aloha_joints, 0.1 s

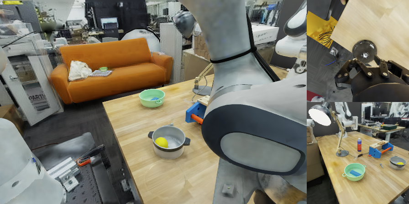R joints -18 28 -19 -133 25 158 1, 392 -322 57, 0 1 -100, 87 50 0, 61. Camera 160 -330 457, 45 75 -49, 84 -54 -5
[-0.309, 0.489, -0.324, -2.323, 0.436, 2.754, 0.021, 0.69]

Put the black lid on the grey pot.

[-0.337, 0.555, -0.286, -2.296, 0.470, 2.797, -0.003, 0.69]
